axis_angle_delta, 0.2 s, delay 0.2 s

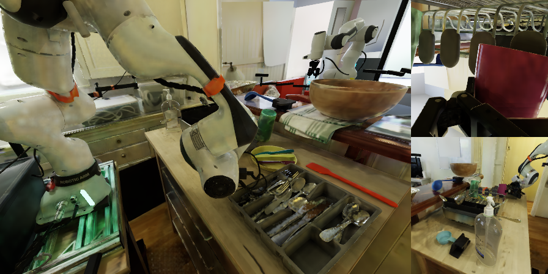R 525 -149 138, 59 80 -11, -81 59 -2, 72. Camera 181 -646 425, 42 80 -44, 87 -49 -6

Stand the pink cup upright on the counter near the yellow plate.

position: -1.1 0.4 6.0; rotation: 0.08 0.95 0.31 1.5; gripper: 3.2
